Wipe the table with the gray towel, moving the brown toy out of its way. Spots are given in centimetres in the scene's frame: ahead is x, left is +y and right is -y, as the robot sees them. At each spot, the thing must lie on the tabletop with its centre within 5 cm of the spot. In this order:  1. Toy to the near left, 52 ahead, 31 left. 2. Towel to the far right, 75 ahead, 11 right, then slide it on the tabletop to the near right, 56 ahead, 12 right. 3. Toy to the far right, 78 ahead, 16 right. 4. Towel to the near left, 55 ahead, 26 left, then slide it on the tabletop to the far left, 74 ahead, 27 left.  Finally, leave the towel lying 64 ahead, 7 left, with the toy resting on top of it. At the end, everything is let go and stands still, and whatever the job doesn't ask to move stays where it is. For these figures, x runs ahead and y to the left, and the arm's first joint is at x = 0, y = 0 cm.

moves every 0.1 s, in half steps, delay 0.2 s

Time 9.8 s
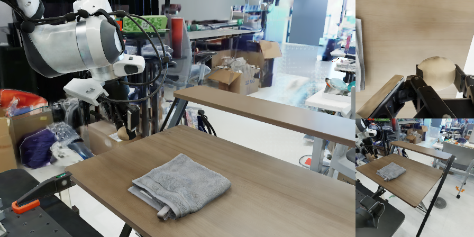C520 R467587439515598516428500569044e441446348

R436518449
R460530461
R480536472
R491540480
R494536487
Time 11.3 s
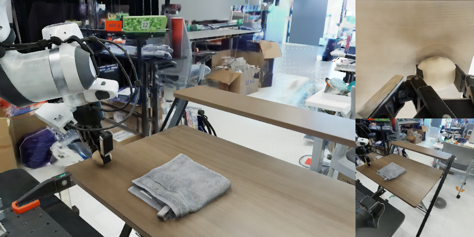C520 R453601431514598514429500570044e432449353

R498500500500504498526
R498500498500504500526
R498500498500504500519
R500500498500502500510
R500500498
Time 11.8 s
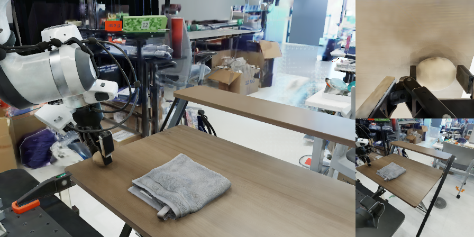C520 R453601431515598515429500571063e432450354

hold
hold
hold
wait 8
R497466491500500500519
R492434487500500500519
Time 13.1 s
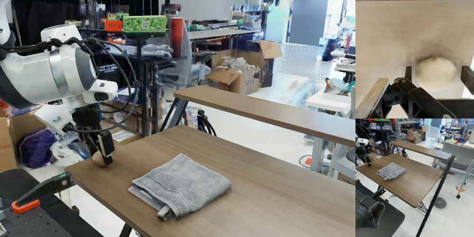C520 R453601431515598515430500571070e432450353

R516408468500500500516
R540390446498500502507
R563412429
R576442424
R571470425496496501500
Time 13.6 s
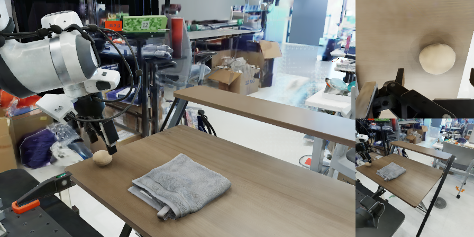C520 R457593430516597516431499572089e433445350

R566488432496496501500
R563494442497494504500
R561494451499494504500
R565492454502494502500
R567492454502496502500
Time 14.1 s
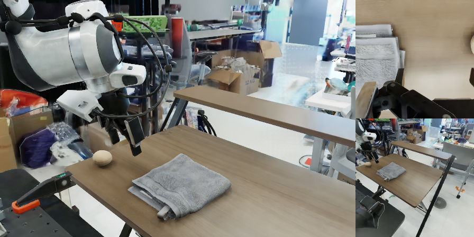C520 R474590419516598513431502573089e441439343

R564494458502494502500
R564494458504494503500
R566496460504494503500
R561498462504494503500
R541498474504494503500
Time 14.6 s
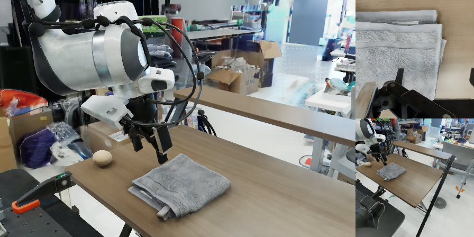C520 R490590410516598513431502573089e450439339

R530500481504494503500
R522502488504494503500
R520502489502494502500
R520502491502496502500
R517502495
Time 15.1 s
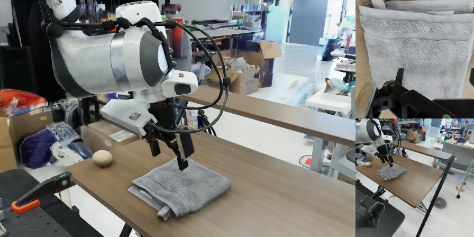C520 R500590404516598513431502572089e456440335

R514502498
R512502500504496503500
R512502502504494503500
R514502502504494503500
R513502504
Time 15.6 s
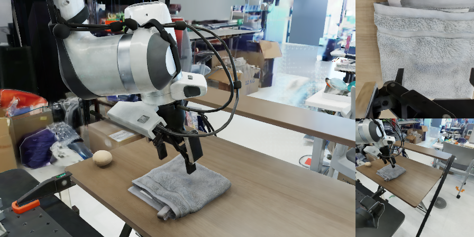C520 R504590401516598513431502573089e458440333

R509502508
R502502511
R498502514
R496502513
R498500512
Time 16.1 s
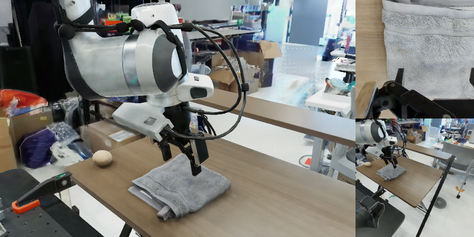C520 R506591400515598513431501572089e460440332

R501500506
hold
hold
hold
hold
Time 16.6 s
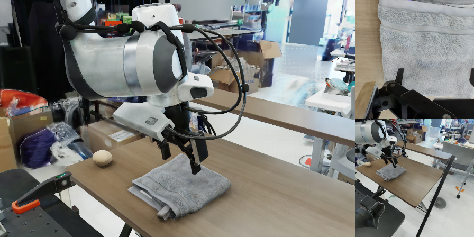C520 R506591401515598514429500570089e461441331

hold
hold
hold
hold
R501528508
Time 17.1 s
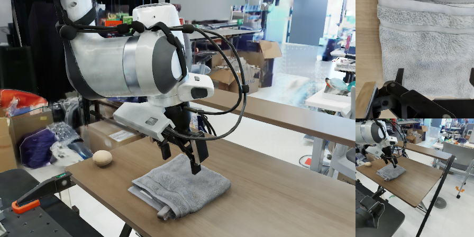C520 R506591401514598515429500571089e461441332

R503556519498502500500
R504574527
R507582532
R510566524
R513544516
R535522508
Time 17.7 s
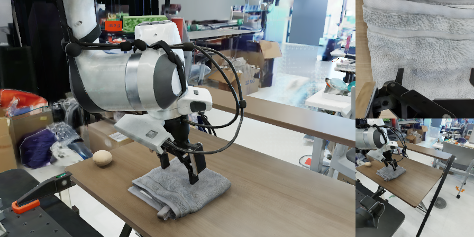C520 R505599404513598514429499571089e463447335

R551514498
R577514491
R594516481
R595518479
R594518481
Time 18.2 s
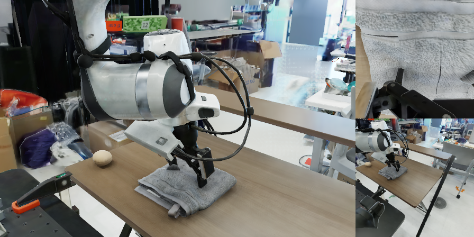C520 R512602406515598516430499571089e466452336

R592518483
R591518487
R593518487
R595518488
R595520488
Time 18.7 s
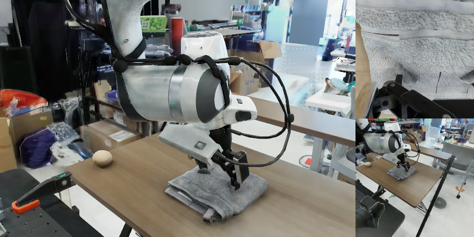C520 R530602402516597516430500571089e474457331

R595522488
R597522488
R595522488
R591522489
R581522489
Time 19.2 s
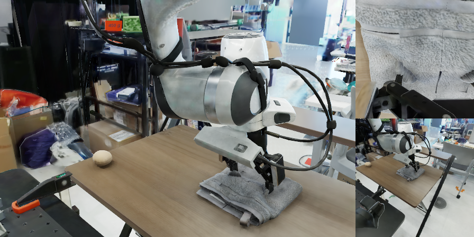C520 R548602400516598516430500572089e481463326

R570522492
R558522494
R541524495
R533524495
R527524496
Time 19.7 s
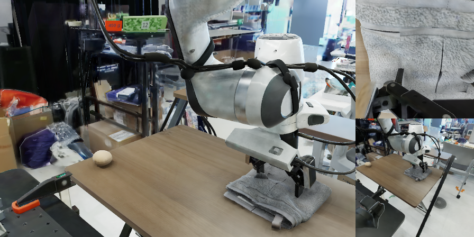C520 R562602398516597516430500572089e486470323

R523524494
R522524491
R520524491
R518524491
R516524490
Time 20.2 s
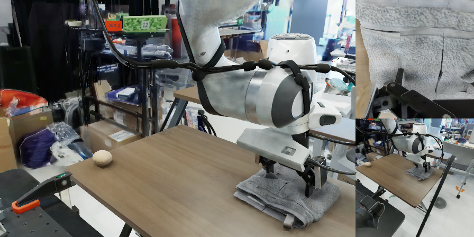C520 R567603398516597516430500572089e487474322

R510524489
R506524491
R502524490
R498522489
R500500500500500500500
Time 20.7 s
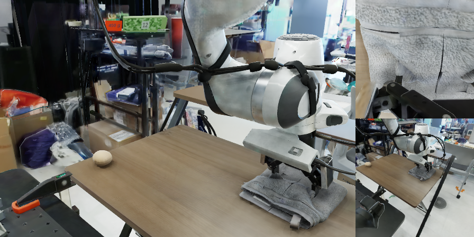C520 R570603398516597516430500572089e487476322

hold
hold
hold
hold
hold
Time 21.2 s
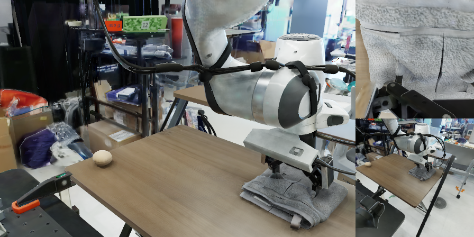C520 R570602398516597516430499572089e487476322

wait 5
R486502486
R472502471
R452504447
R433504426
R428504419493498503500
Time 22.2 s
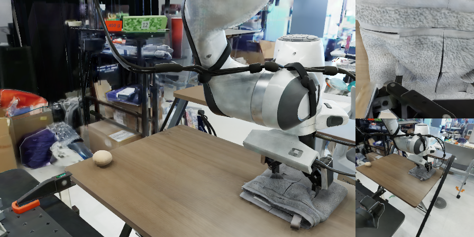C520 R570603398517597518430499572089e488475321

R419502405491500505500
R412502398489500504500
R410502398489500504500
R407502393489502504500
R405500393491502505500
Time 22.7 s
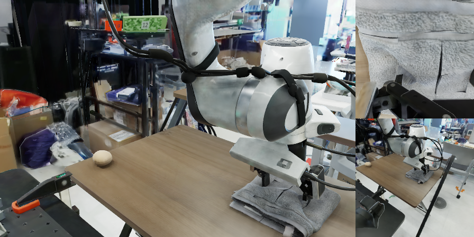C520 R561603390517597519429499571089e487466318

R406500395491504505500
R410498398491504505500
R419498405493504505500
R427496417493504505500
R437496427493504503500
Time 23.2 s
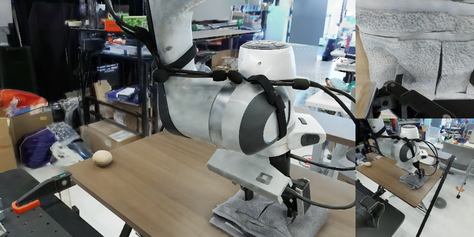C520 R549603377516597518429499570089e484457315

R449496439493504503500
R456496448493504503500
R463496455495504503500
R466496460
R468496460
